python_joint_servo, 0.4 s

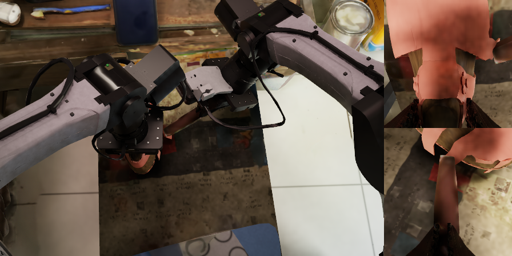R joints 33 124 96 -58 -39 -85, 295 -5 69, -31 55 -77, 87 49 0, 9. L joints -45 101 75 -65 0 -44, 223 111 88, -1 0 -100, -1 -100 0, 39. Camera 0 -3 860, 31 2 -95, 0 -100 -2
right.servo_j([0.583, 2.170, 1.667, -1.010, -0.686, -1.487])
right.gripper.move(0.009)
left.servo_j([-0.778, 1.755, 1.318, -1.140, 0.006, -0.773])
left.gripper.move(0.039)

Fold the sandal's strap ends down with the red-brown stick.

right.servo_j([0.625, 2.176, 1.640, -0.977, -0.669, -1.474])
right.gripper.move(0.000)
left.servo_j([-0.855, 1.748, 1.313, -1.142, 0.006, -0.888])
left.gripper.move(0.000)
